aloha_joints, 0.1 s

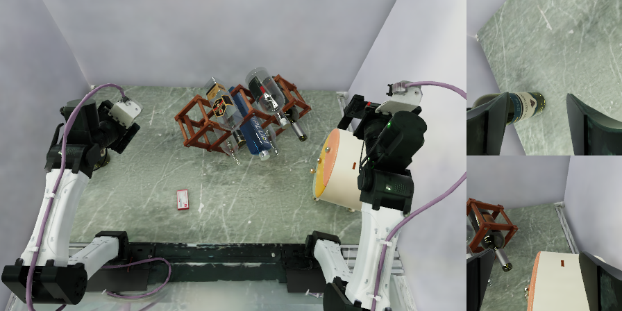R joints -13 49 77 -35 0 0, 262 -365 422, 97 -22 -11, -22 -98 -1, 87. L joints -2 58 65 -39 8 38, 308 295 274, 83 -16 -53, -44 -77 -46, 59. Camera -191 -10 947, 52 -4 -85, 0 -100 4
[-0.029, 1.015, 1.131, -0.687, 0.136, 0.668, 0.68, -0.222, 0.856, 1.349, -0.613, 0.002, -0.007, 1.00]

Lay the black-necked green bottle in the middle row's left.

[0.243, 1.114, 1.330, -0.939, 0.376, 0.654, 0.67, -0.222, 0.856, 1.349, -0.613, 0.002, -0.007, 1.00]
